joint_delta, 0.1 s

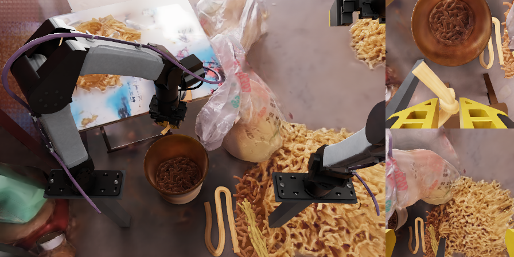R joints -12 77 99 -82 -5 -12, 279 -355 317, 50 -1 -87, 1 -100 2, 93. L joints -52 100 61 -54 0 -40, 176 87 36, -3 3 -100, -20 -98 -3, 14. Camera -244 0 718, 51 2 -86, 2 -100 -1

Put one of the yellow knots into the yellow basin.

L485508510517501485486
